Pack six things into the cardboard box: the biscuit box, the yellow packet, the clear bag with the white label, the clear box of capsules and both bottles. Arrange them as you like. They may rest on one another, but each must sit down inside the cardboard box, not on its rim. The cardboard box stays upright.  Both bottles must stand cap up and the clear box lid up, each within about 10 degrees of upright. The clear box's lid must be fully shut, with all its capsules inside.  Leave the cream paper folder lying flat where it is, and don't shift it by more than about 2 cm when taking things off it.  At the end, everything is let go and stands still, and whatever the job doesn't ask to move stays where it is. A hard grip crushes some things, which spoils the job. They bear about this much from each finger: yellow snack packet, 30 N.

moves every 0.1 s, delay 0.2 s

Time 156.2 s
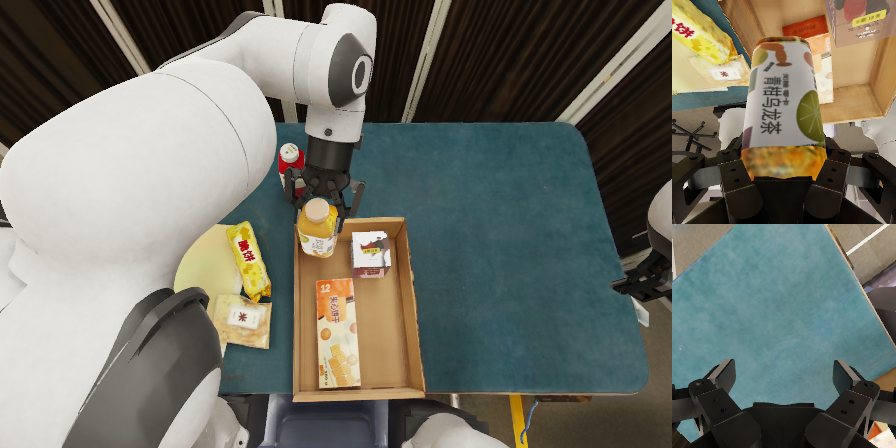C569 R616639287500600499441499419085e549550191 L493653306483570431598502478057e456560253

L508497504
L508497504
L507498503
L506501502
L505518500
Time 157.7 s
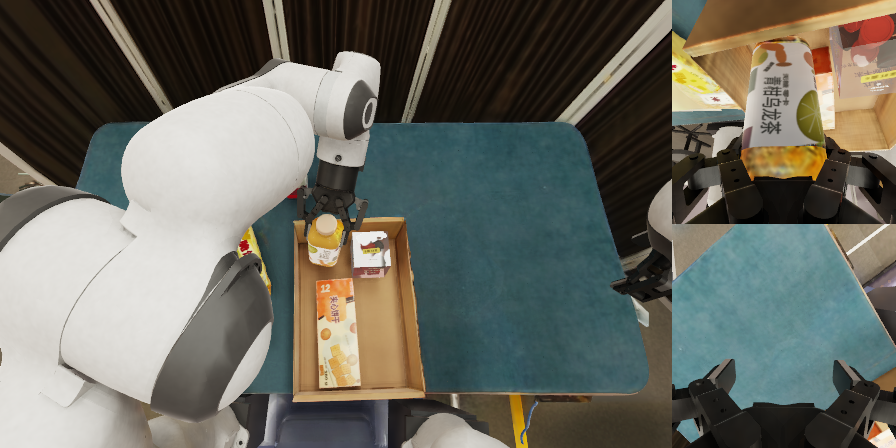C569 R616639287500600499441499419085e549550191 L495676308482568429598503479057e463568262

L498521496501501497490
L498517496501501497490
L498514495501500497490
L498513495501500497490
L497512496501500497490
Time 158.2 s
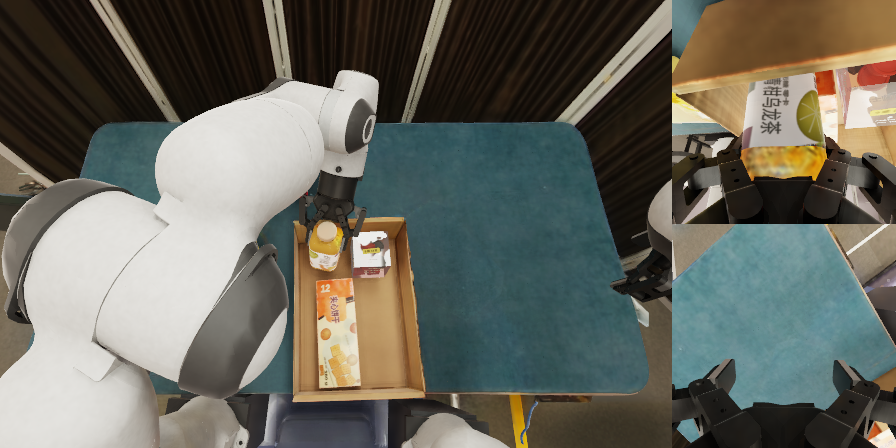C569 R616639287500600499441499419085e549550191 L495683308482568429598503479057e465572265

L497512495501501497490
L497513495501501497490
L497511495501501497490
L497508495501501497490
L497505495501501496490
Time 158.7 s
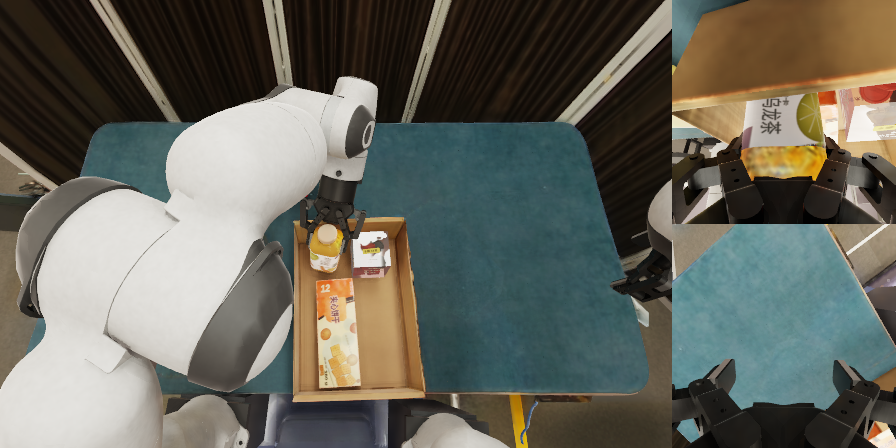C569 R616639287500600499441499419085e549550191 L495687308482568429598503479057e466573266

L497503496501501496490
L497502496501500497490
L497501495
L497499495
L498498495501500499528
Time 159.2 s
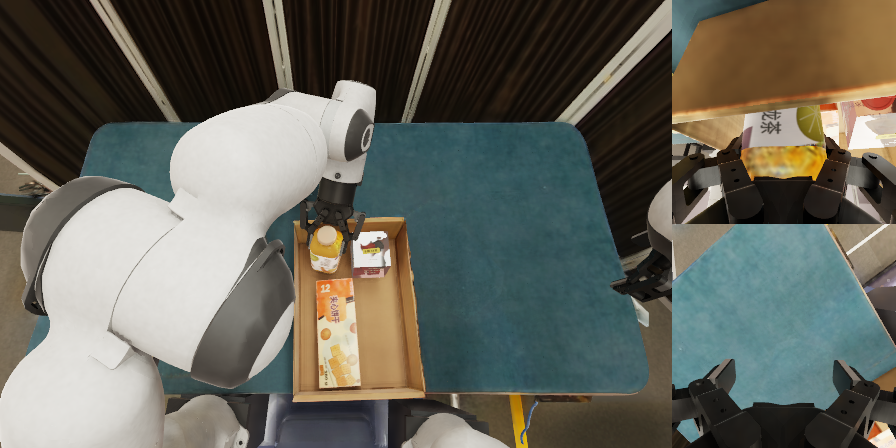C569 R616639287500600499441499419085e549550191 L495689308483568429598502478057e466573266

L498498495501500499528
L499498496500500500528
L499499498500500500520
L500502501501500500508
L500503502
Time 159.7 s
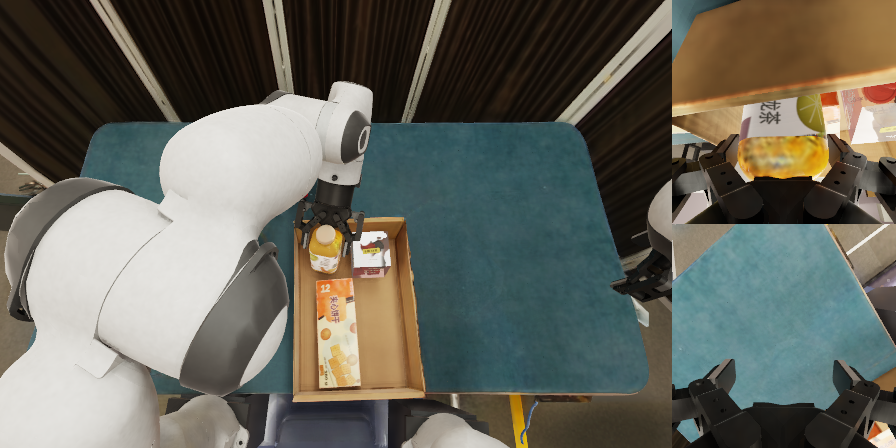C569 R616639287500600499441499419085e549550191 L494687306484569429598500478085e465572265

L500504502
L500503502
L500503502
L500503502
L500502501
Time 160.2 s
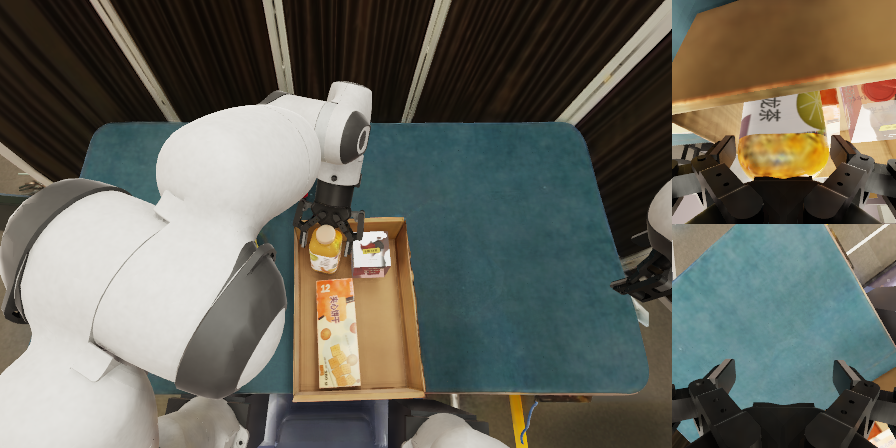C569 R616639287500600499441499419085e549550191 L494688306484569430598500479085e465571265

L500502501
L500502501
L500502501
L500502501
L500502501
L500502501
L500502501
L500502501
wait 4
L501499502
L501499502
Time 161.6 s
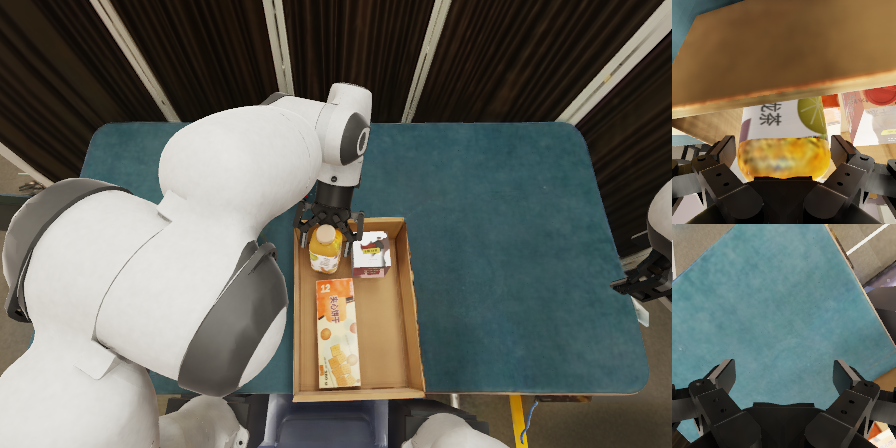C569 R616639287500600499441499419085e549550191 L494688306484569430598501479085e465572265

L501499502
L501499502
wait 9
L501491508
L503482516
L505470530502498501500
L507461541505496502500
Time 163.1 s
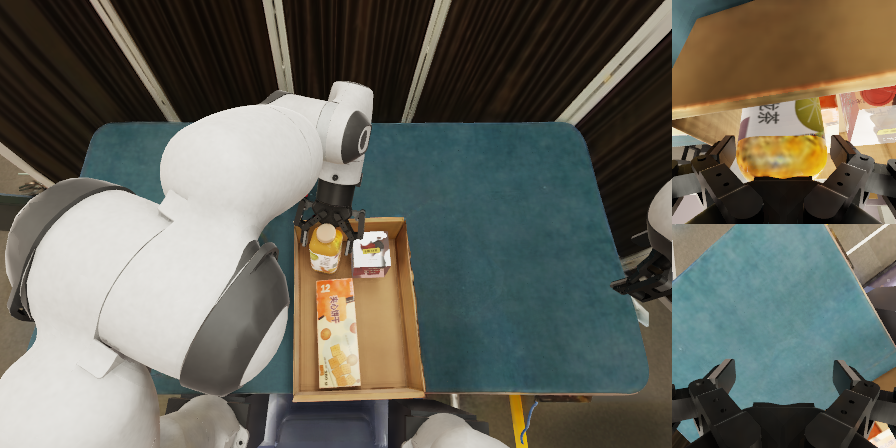C569 R616639287500600499441499419085e549550191 L495687308484569430598500478085e465572265

L498456547509492503500
L488455549512489503500
L471469532513488503500
L458482512512488502500
L452492496511489501500
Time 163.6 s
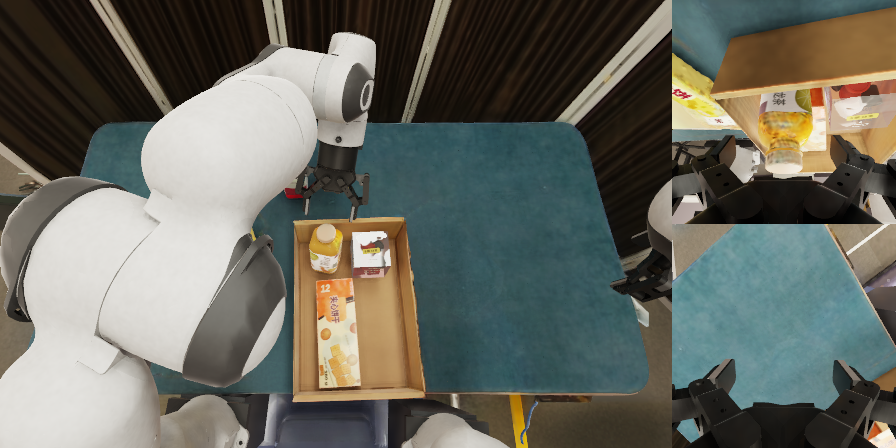C569 R616639287500600499441499419085e549550191 L495673324488576437599505487085e463571265

L452502481511489500500
L453508471511489500500
L455511465511489500500
L456513462511488500500
L457513462511488499500
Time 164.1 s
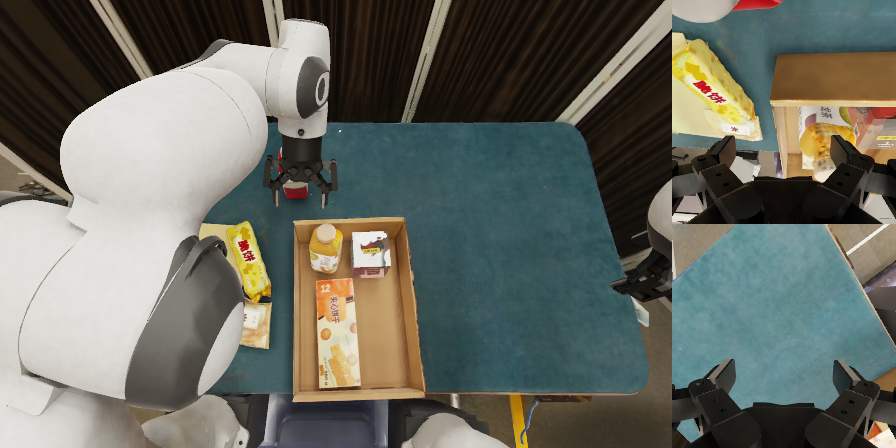C569 R616639287500600499441499419085e549550191 L479675324494583445600509502085e455563259

L458514463512488499500
L459516464512489499500
L460518464512489498500
L462519464511489498500
L466521467511489498500
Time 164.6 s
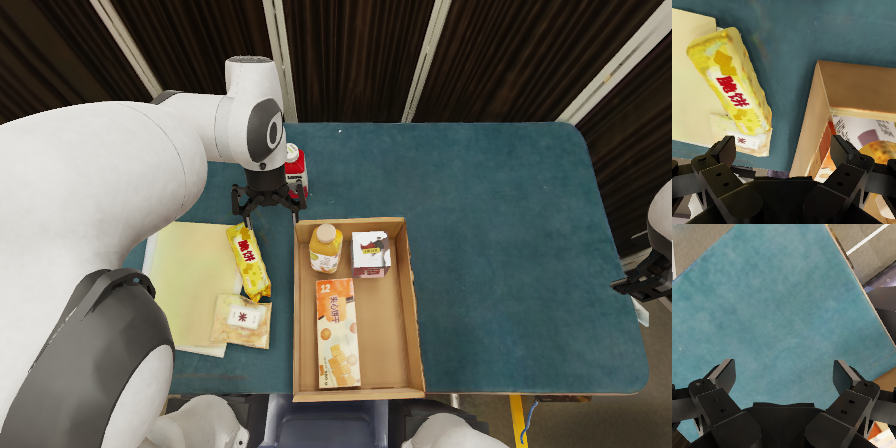C569 R616639287500600499441499419085e549550191 L464683316500589455598508517085e447556250

L471521470510489498500
L477519474509490498500
L483515478507492498500
L490509482506493498500
L496507485505494498500
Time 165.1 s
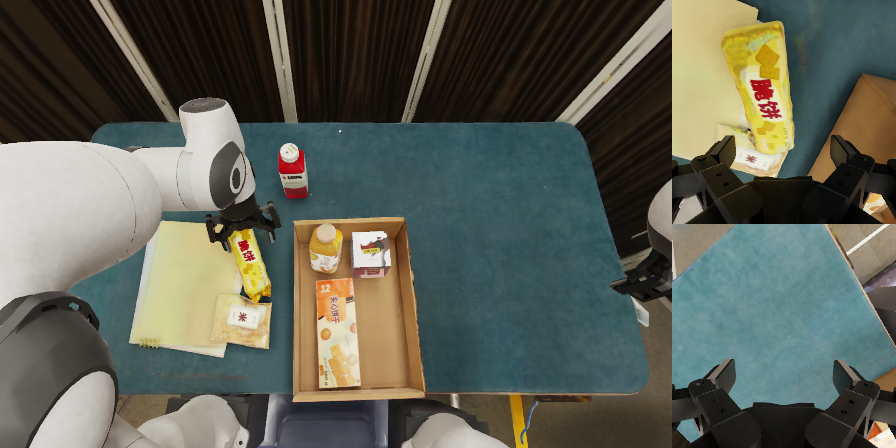C569 R616639287500600499441499419085e549550191 L452693309505593464596506528085e442553244

L499506488505494497500
L501506489505494497500
L500506489505495497500
L500507489504495497500
L500507489504495497500
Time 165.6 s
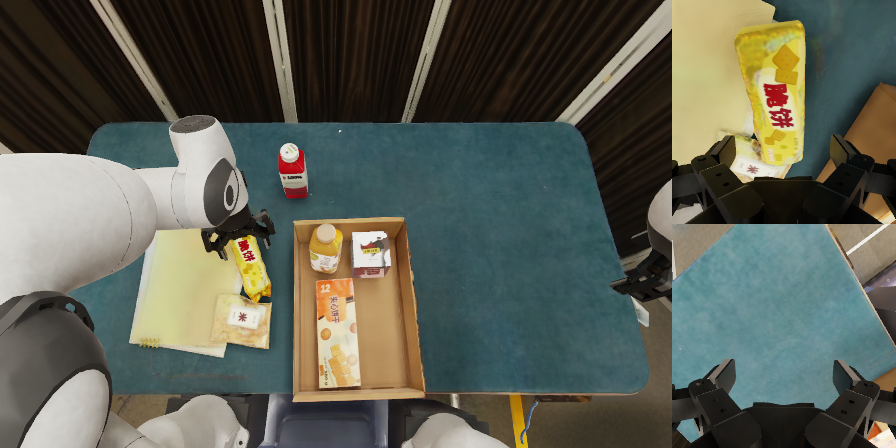C569 R616639287500600499441499419085e549550191 L450697308506594467594505532085e441553244

L499507490504495497500
L499506491503496497500
L499503491503497497500
L500502492502498497500
L500501493502499498500
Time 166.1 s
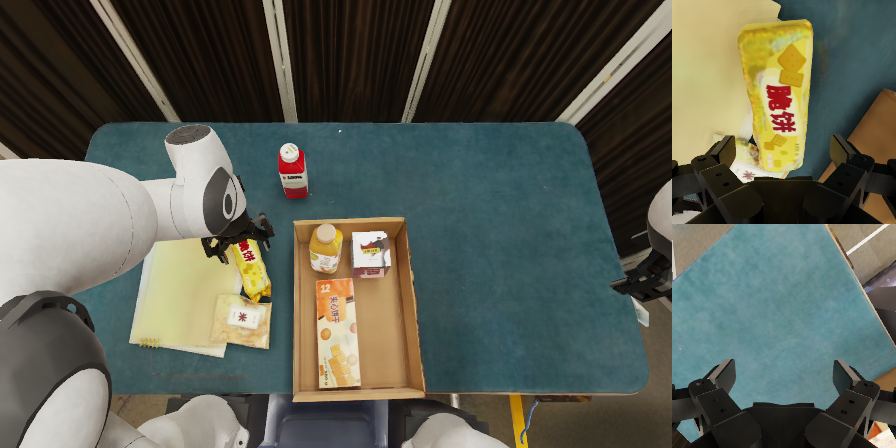C569 R616639287500600499441499419085e549550191 L450699307508595470593503536085e441553244

L500501493502499498500
L500501493502499498500
L501500493502499498500
L501499494
L502496496
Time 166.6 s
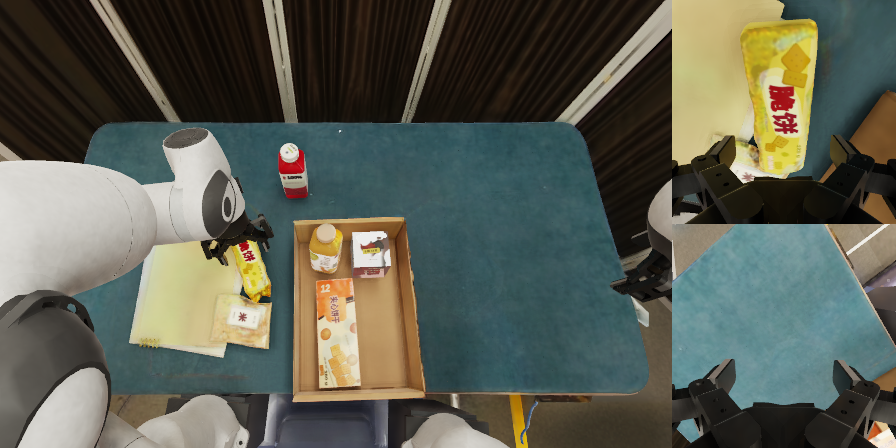C569 R616639287500600499441499419085e549550191 L450700306509595471593503538085e440553244

L503495498
L503495499
L502497500
hold
hold
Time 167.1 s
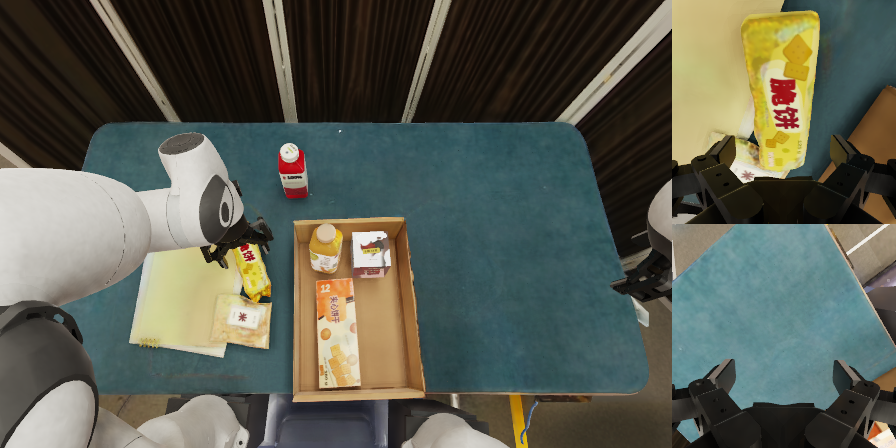C569 R616639287500600499441499419085e549550191 L450699305511595472593501538085e440552243

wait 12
L498508502
L497515504
L497522505
L497526505
L498527506
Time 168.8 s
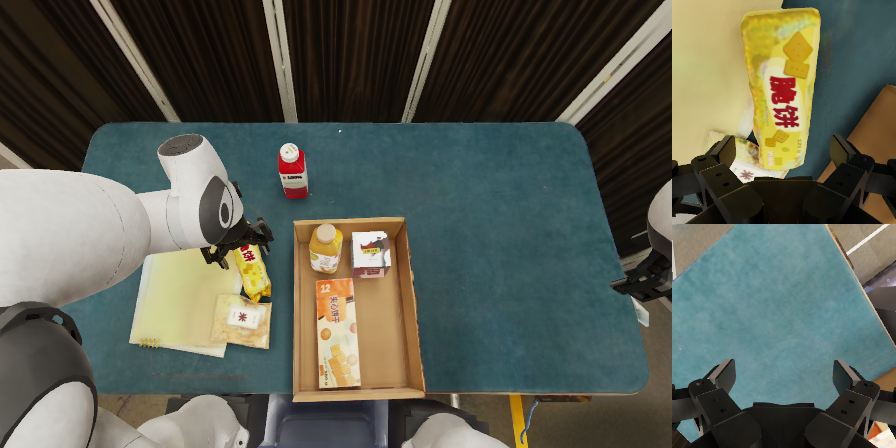C569 R616639287500600499441499419085e549550191 L450701304511595472592500538085e440553244

L499527506
L499519507
L500512508
L500505509
L500501509
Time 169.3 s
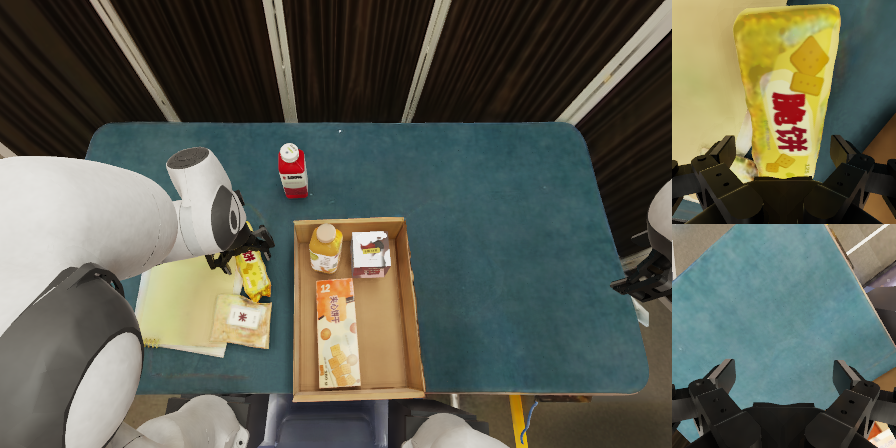C569 R616639287500600499441499419085e549550191 L449709303510595471592501538085e444556250

L501500508501501499468
L500500507501501499468
L500500506500501500470
L500501504500501500486
L500502502
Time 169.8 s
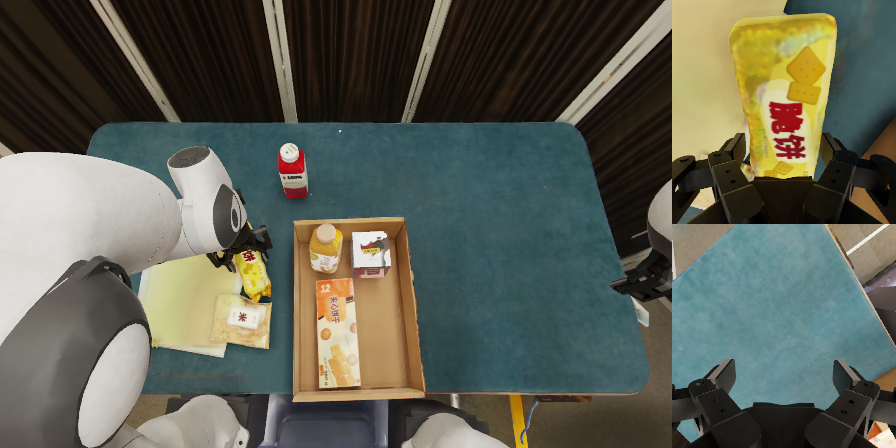C569 R616639287500600499441499419085e549550191 L450709305511595472593500538054e444556251

hold
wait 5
L500492500
L500483500
L500469500
L499456498
